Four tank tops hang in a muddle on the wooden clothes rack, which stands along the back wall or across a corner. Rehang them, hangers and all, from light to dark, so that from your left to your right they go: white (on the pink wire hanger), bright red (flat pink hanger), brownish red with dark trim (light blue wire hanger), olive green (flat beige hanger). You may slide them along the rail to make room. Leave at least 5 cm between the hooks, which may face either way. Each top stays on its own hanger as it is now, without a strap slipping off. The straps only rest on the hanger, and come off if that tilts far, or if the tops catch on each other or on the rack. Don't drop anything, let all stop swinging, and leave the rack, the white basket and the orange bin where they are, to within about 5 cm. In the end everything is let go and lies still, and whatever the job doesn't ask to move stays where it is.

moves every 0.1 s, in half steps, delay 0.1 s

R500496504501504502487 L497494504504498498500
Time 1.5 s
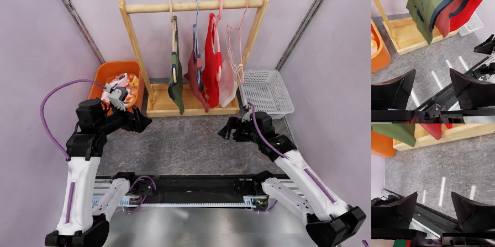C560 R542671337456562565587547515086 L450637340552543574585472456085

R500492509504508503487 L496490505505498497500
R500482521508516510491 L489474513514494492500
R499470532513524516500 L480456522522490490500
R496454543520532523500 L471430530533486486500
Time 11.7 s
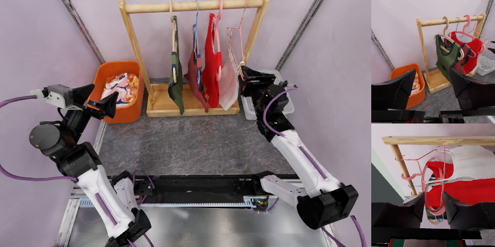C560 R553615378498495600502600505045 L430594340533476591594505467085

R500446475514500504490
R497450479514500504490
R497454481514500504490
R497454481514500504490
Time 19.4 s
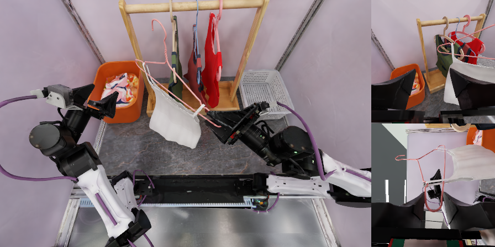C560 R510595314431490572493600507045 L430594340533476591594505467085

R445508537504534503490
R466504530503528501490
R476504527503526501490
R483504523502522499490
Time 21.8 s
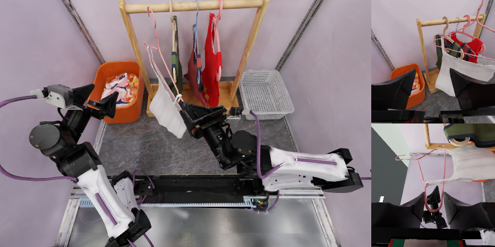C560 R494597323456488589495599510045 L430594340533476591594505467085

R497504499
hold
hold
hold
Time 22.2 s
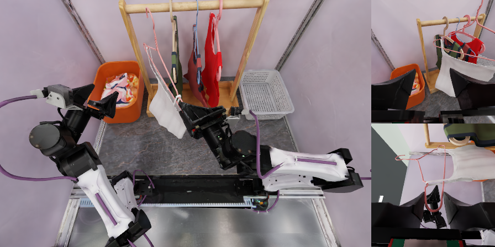C560 R494597323455489589495599510045 L430594340533476591594505467085

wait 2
R491504505500504500490
R484506509500506500490
R465510519500516500490
R454506528499524503490
R452496538499532507490
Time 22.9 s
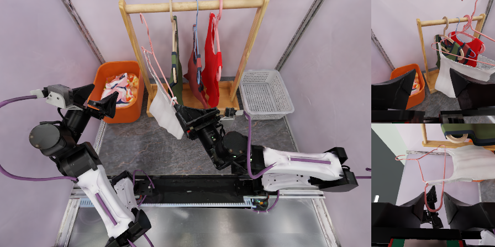C560 R489601324456490590500599511045 L430594340533476591594505467085

R456484540501536513490
R467474543502540517490
R471472548503542519490
R479476557502540517490
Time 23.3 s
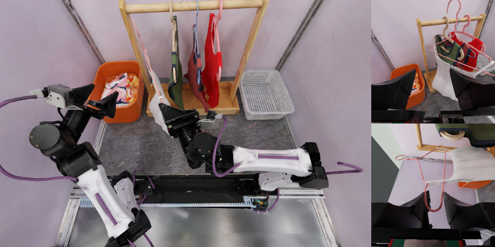C560 R477606329469491595504599511045 L430594340533476591594505467085

R484480566501540515490
R492484580501536513490
R497484593501534513490
R506484570499524510490
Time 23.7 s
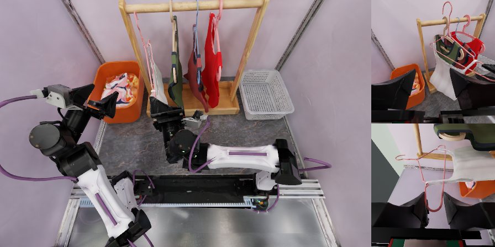C560 R470607338484489598503599512045 L430594340533476591594505467085

R505488568500516509490
R502490563499510507490
R500490562499508507490
R493496561500504504490
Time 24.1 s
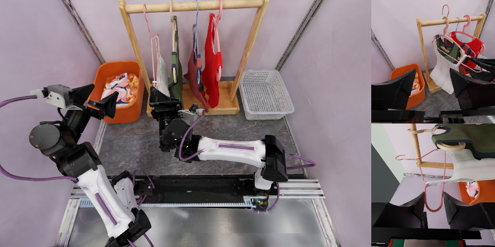C560 R470607348494488599502599512045 L430594340533476591594505467085

R487502551
R482500542
R484496536
R488494532
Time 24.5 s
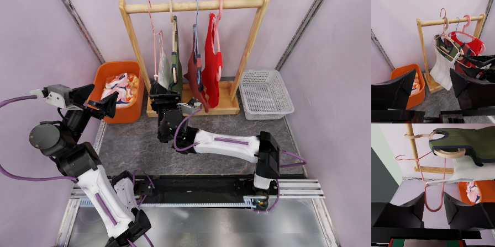C560 R469609356497489599502599511045 L430594340533476591594505467085

R489492526
R492492523
R492492523
R493492524
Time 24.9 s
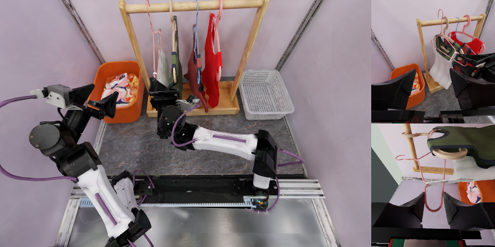C560 R468609359496489599502599511045 L430594340533476591594505467085

R493492524
R494490519
R496490514
R498488508
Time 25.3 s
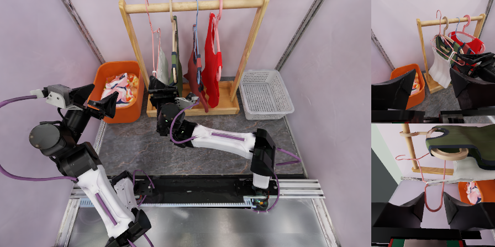C560 R467610362496489599502599511045 L430594340533476591594505467085

R499488507
R501486506
R501488506
R500494504
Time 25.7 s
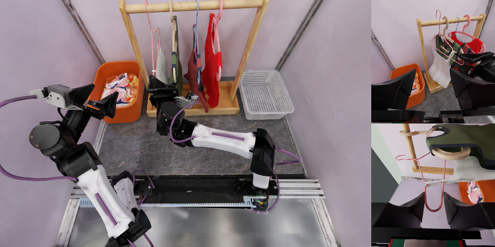C560 R467609362495488599501599512045 L430594340533476591594505467085

hold
hold
hold
hold
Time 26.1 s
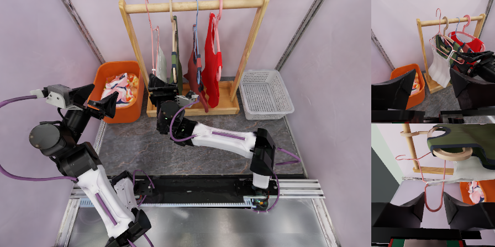C560 R467608363495488599500599512045 L430594340533476591594505467085

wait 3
R500500509
R501500518
R499500532
R499500544
R500502546
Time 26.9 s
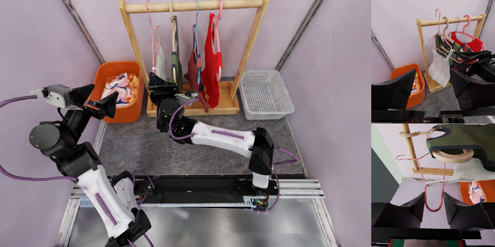C560 R467608366495488599500599512045 L430594340533476591594505467085

R497504540
R495508532
R493510529
R494518522
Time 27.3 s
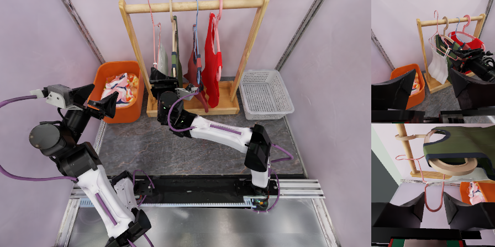C560 R467609372496488599501599512045 L430594340533476591594505467085

R498522517
R501526513
R502530508
R503530505
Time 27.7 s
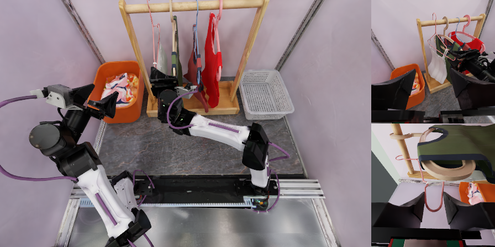C560 R466611375495489599501599511045 L430594340533476591594505467085

R503532505
R503528505
R503526505
R506522506
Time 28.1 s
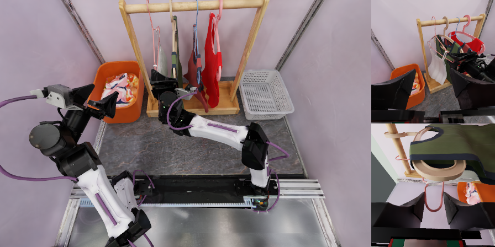C560 R466615376494489599502599511045 L430594340533476591594505467085

R506524506
R506524506
R507522505
R506518503
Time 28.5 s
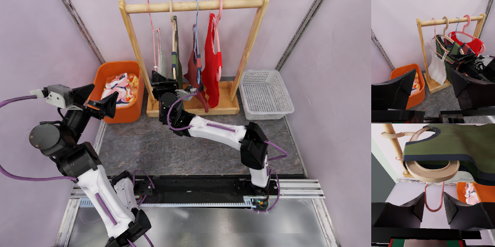C560 R466617377494489599502599511045 L430594340533476591594505467085

R505514502
R505510502
R504510500
R504510500
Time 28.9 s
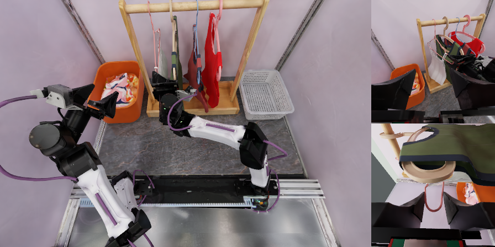C560 R466618377494489599501599511045 L430594340533476591594505467085

R504506500
R505502502
hold
hold
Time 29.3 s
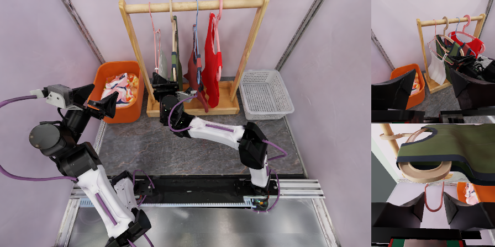C560 R466619377494488599500599512045 L430594340533476591594505467085

hold
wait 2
R502502499499502498529
R502500499499502498529
R502502499499502498527
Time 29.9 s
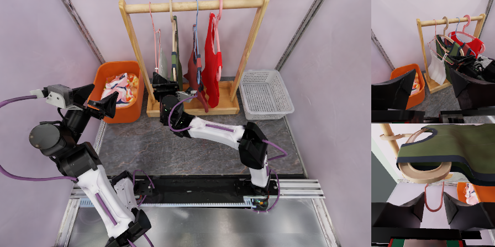C560 R466619377494488599499599512058 L430594340533476591594505467085

R501504502
R500506500
R500506500
R500506500
